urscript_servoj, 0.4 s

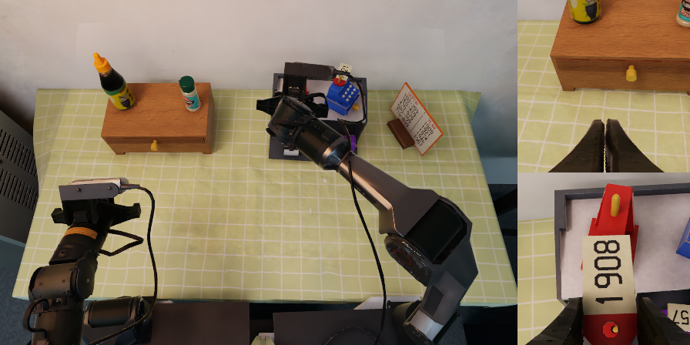R joints 42 111 -100 -40 59 65, 434 -42 228, 65 -9 -75, -13 -99 1, 29. L joints 4 33 -29 -3 32 3, 220 317 249, 83 11 -54, 9 -99 -6, 0. Camera -13 19 861, 40 2 -91, 2 -100 -1
servoj([0.7245, 1.9452, -1.7439, -0.6929, 1.0381, 1.1392]) # right
rq_move(180) # right
servoj([0.0756, 0.5685, -0.4988, -0.0456, 0.5654, 0.0506]) # left
rq_move(255) # left

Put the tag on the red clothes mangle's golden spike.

servoj([0.6989, 1.9475, -1.7923, -0.6865, 1.0541, 1.1125]) # right
rq_move(255) # right
servoj([0.0703, 0.5543, -0.4945, -0.0337, 0.5852, 0.0412]) # left
